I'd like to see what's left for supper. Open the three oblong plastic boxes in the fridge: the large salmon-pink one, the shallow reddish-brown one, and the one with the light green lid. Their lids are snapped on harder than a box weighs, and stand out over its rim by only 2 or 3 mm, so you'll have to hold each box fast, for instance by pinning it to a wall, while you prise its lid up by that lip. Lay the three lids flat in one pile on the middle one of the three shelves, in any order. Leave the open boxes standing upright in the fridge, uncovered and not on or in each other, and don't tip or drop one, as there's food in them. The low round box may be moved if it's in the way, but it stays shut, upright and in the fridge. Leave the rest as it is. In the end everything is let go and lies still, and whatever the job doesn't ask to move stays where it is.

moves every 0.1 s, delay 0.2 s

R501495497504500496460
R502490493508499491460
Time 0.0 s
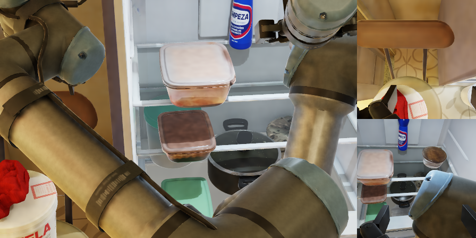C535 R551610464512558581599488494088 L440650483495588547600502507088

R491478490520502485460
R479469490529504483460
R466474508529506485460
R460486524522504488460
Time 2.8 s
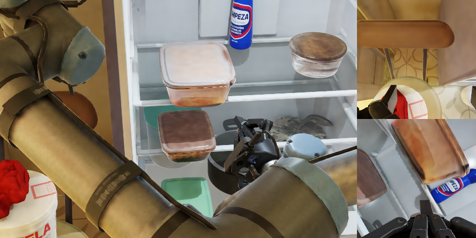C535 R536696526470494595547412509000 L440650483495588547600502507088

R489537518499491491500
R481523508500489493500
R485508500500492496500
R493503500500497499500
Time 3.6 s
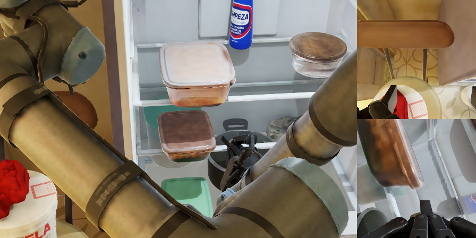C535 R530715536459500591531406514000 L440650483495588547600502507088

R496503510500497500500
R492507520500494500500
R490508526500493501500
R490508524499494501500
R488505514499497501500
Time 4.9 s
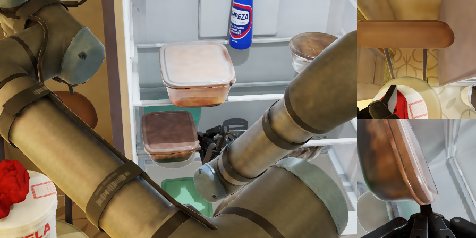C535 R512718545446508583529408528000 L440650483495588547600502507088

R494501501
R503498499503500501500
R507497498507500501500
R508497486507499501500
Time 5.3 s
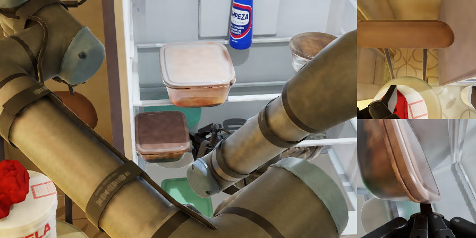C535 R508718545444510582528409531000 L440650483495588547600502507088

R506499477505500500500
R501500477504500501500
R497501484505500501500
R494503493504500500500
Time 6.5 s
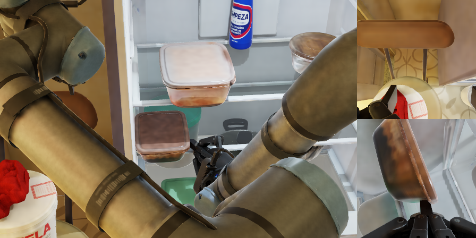C535 R508717537445501583529407520000 L440650483495588547600502507088

R495496500
R495497500
R495497500
R495497500
R495497500
R495497500
R495497500
R495497500
R495497500
R495497500
R496496500500499501534
R496496500500499501534
R496496500500499501533
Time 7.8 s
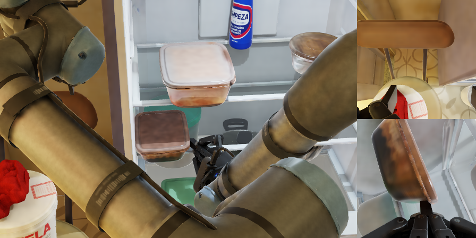C535 R508717537445501583529407520001 L440650483495588547600502507087

R494496500501498501520
R500500500500500500508
R500500500
R503501500
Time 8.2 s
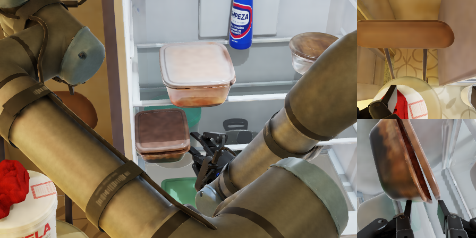C535 R509717537444501583530407521034 L440650483495588547600502507087

hold
hold
hold
hold
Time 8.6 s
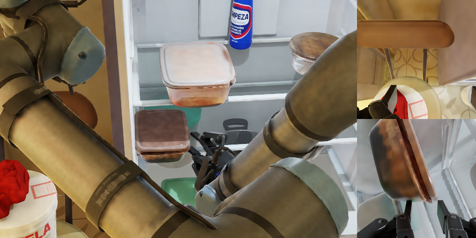C535 R509717537445501583530407521034 L440650483495588547600502507087

R507499498501499499500
R514498497502499498500
R516489484509496488500
R512482472516493478500
R499480465517492476500
R489486467514493481500
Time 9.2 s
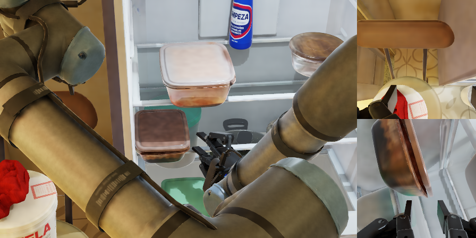C535 R513715534442500582521403515034 L440650483495588547600502507087

R481493475507496491500
R482497481503498496500
R488500491
R495500496
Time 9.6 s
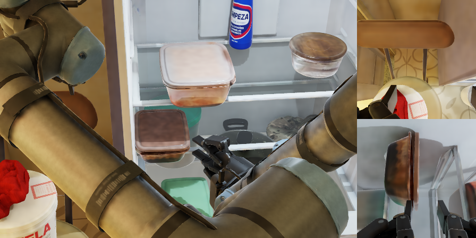C535 R510710523436500577500400500034 L440650483495588547600502507087

hold
hold
R497501503500501499500
R494502505
R493501507
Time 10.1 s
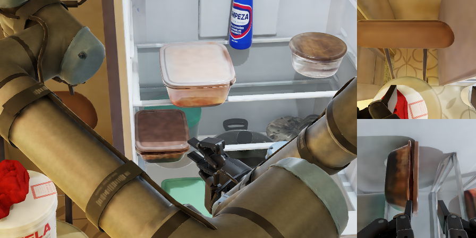C535 R508710521436500577500400500034 L440650483495588547600502507087

R494501507
R496495505
R497491503
R498489503
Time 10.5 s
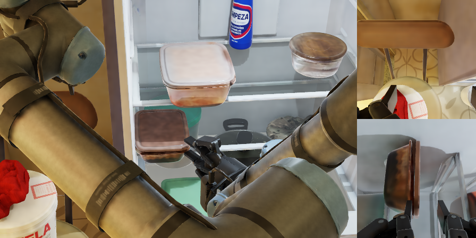C535 R506710523437500577500400500034 L440650483495588547600502507087

R496491504
R493494509
R490494512
R493497510
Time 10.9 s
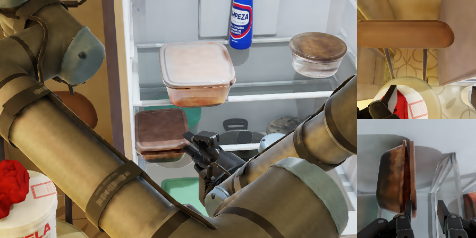C535 R505707524437500577499400500034 L440650483495588547600502507087

R497499504
hold
hold
R501500500500500500466
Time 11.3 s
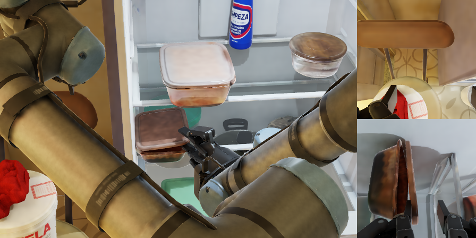C535 R503706527437500577500400500034 L440650483495588547600502507087

R502500500500500500466
R501500500500500500468
R501500500500500500483
R500500500500500500493
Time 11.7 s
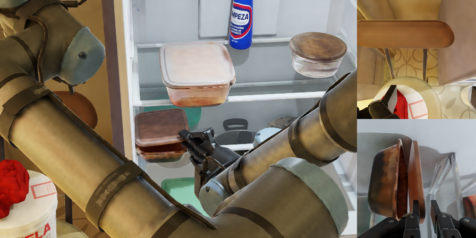C535 R503706527437500577500400500012 L440650483495588547600502507087

R500500500500500500493
R514499496500502500493
R529498491500504500493
R554503501501516501493
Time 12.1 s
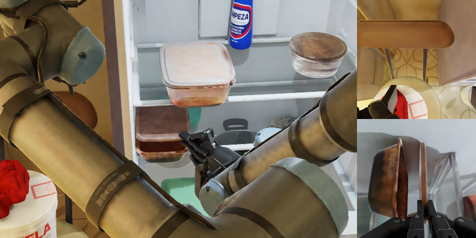C535 R504706527437500577500400500007 L440650483495588547600502507087

R568508514502527502493
R576517523502535504493
R574521521501535504493
R557531516499529501493
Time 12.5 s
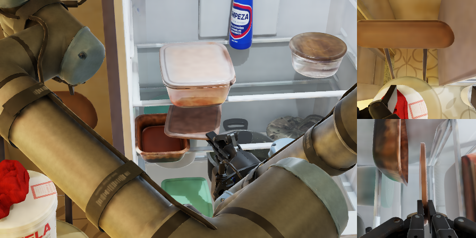C535 R523708529456498590501400498007 L440650483495588547600502507087

R542536511497523497493
R521533508497513496493
R509523509499506498493
R501511506
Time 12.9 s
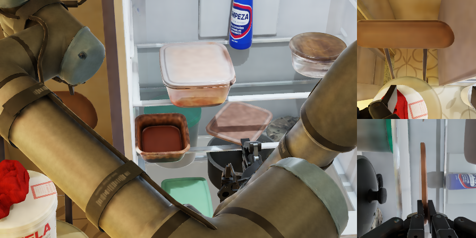C535 R543719536490499599501400499007 L440650483495588547600502507087

R500505503
hold
hold
R500501500500500500521
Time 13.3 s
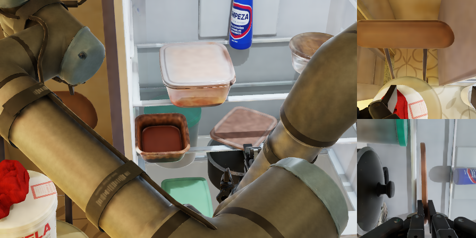C535 R544723537493500600500400500007 L440650483495588547600502507087

R500501500500500500521
R500501500500500500521
R500500500500500500510
hold
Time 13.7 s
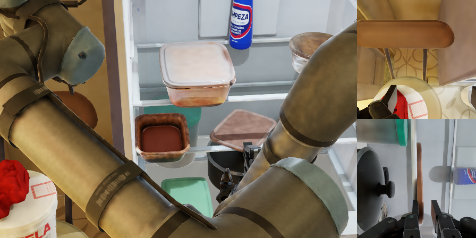C535 R544723537493500600500400500023 L440650483495588547600502507087

hold
R500501484
R501502468
R492523461499492503500
R483544467498484506500
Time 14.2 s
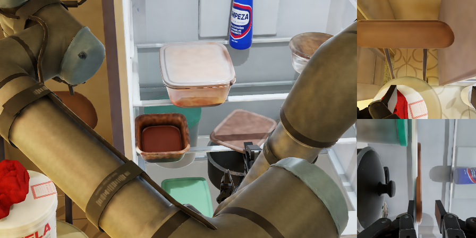C535 R544723534493500600500400500028 L440650483495588547600502507087

R475562473497477509500
R474563475497477509500
R478556479497480508500
R481548481498483506500
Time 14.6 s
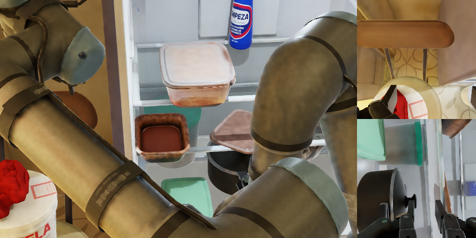C535 R538739522473501596507400503028 L440650483495588547600502507087

R487534486499488505500
R489527489499491504500
R494513495499496502500
R498505498
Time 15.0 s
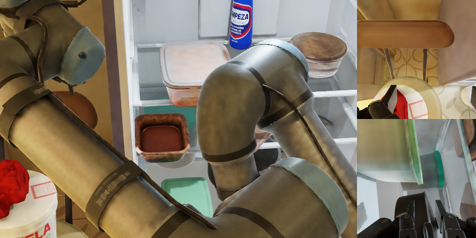C535 R532755516454500589514401507028 L440650483495588547600502507087

hold
hold
hold
R494500510498497501472
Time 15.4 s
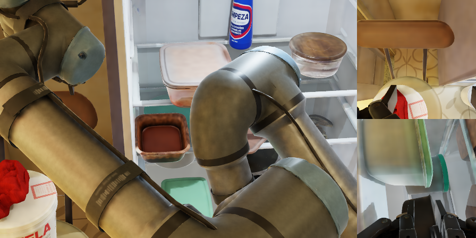C535 R531758515452501588515401509028 L440650483495588547600502507087

R488500521495494501472
R485500527494493501473
R487499525494494501489
R487500514496496500500
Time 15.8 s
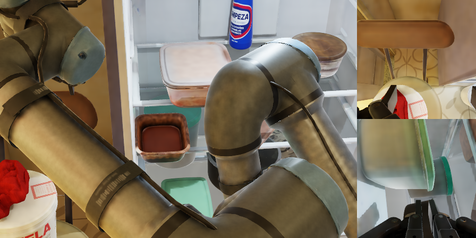C535 R529758519448504585514402513006 L440650483495588547600502507087

R486499506
R477500499501500500500
R469500500503500501500
R464500499504500501500
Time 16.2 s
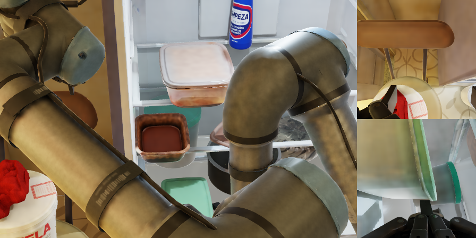C535 R524758523444508582514403518000 L440650483495588547600502507087

R465501499503500500500
R473500499
R480501499502500500500
R491501500
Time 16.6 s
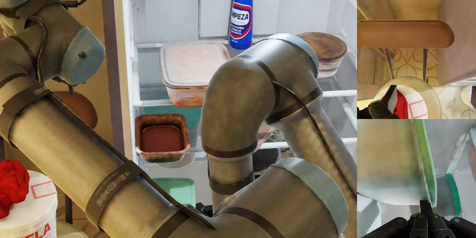C535 R512758523444504583515402514000 L440650483495588547600502507087

R494500500
R503499499501500500500
R508498497503500500500
R508498487501500500500
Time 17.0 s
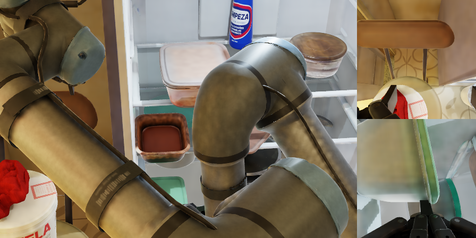C535 R508758522444502583515402513000 L440650483495588547600502507087

R506499477497500499500
R500500477498500500500
R498500484503500500500
R494503493504500501500
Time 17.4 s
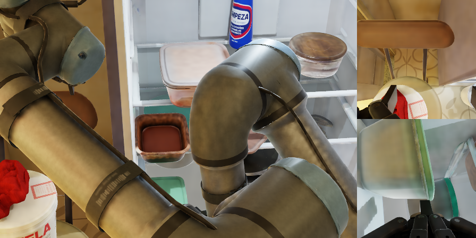C535 R510757517444503583514402513000 L440650483495588547600502507087

R494504496
R494503499
R494502500
R496499500
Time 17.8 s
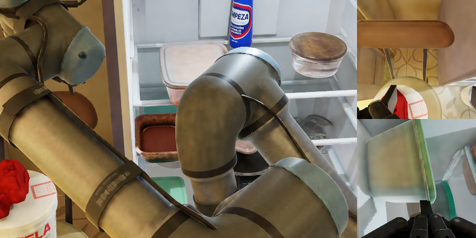C535 R509757514444500583515402510000 L440650483495588547600502507087

R496496500
R497495499
R497496499
R497498499
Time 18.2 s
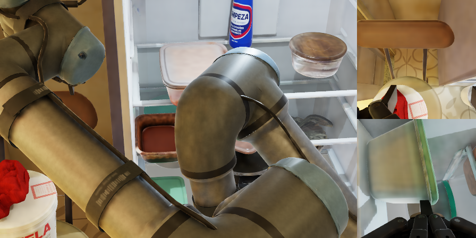C535 R508757514445500583515402510000 L440650483495588547600502507087

R497498500
R497498500
R497498500
R497498500
R497498500
R497498500
R497499500
R497499500
R497499500
R497499500
R497498500500499500534
R498498500500499500534
R497498500500499500532
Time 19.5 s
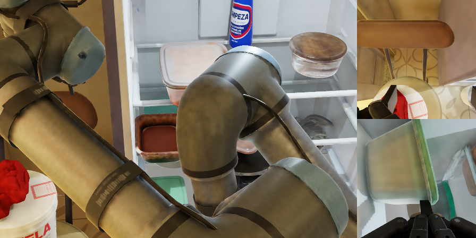C535 R508757514445500583515402510001 L440650483495588547600502507087

R497498499500499501520
R497498499501499501508
R497498500
R504497499
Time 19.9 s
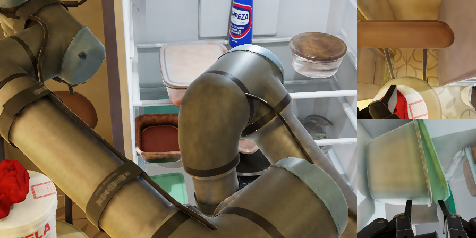C535 R509757514444501583514402511034 L440650483495588547600502507087

R511497497501498499500
R514492492504492495500
R512488487506486492500
R504485482508483490500
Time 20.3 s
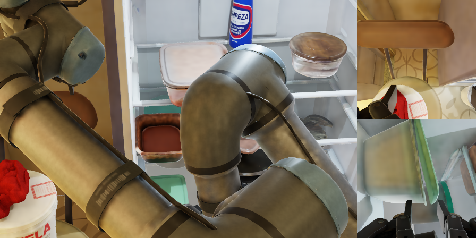C535 R511756514442500582514401509034 L440650483495588547600502507087

R497486480508483490500
R490491481505489493500
R487495483503494497500
R490500489
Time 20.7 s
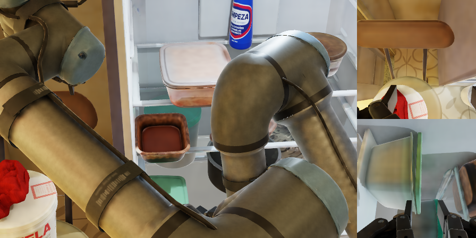C535 R512751507428500569501400501034 L440650483495588547600502507087

R496500496
hold
hold
hold
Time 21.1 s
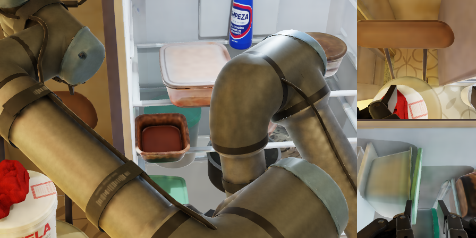C535 R509750504425500567500400499034 L440650483495588547600502507087

hold
R497503504
R495506508
R493506509
R494504507
R496498503
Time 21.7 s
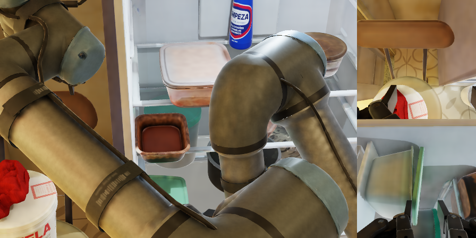C535 R508751506425500567500400499034 L440650483495588547600502507087

R498493502
R499490500
R500490500
R498492502
